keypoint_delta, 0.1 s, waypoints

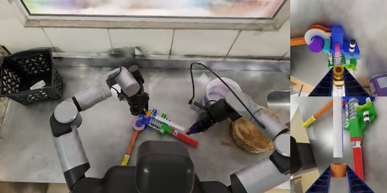R 225 1047 275, -66 72 -24, 40 60 69, 29. L 19 1065 378, 27 95 -13, 46 -1 89, 20. Camera 1181, 1 92 40, 100 -1 0

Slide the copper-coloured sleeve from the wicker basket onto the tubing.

R493502504507514522484479481 L500500500492500481511499516
